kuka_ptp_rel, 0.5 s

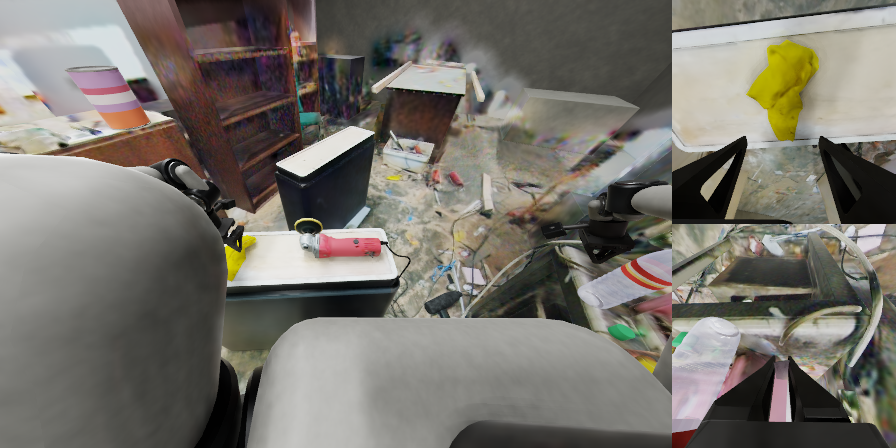R joints -58 68 -68 -54 -15 15 -72, 360 -666 772, -29 -37 -88, 84 -54 -5, 16. L joints -53 75 -58 -96 102 67 19, 395 380 762, 0 0 -100, -4 -100 0, 87. Torso joints 478. Base. Camera 63 61 1202, 70 -1 -71, 0 -100 1

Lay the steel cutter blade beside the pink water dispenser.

R: PTP_REL {A1 8.01, A2 -4.39, A3 9.17, A4 12.42, A5 -5.14, A6 -7.68, A7 3.71}
R: GRIP(9.6)
L: PTP_REL {A1 -5.24, A2 -1.83, A3 -6.04, A4 3.61, A5 -0.99, A6 -1.48, A7 -2.61}
L: GRIP(88.3)
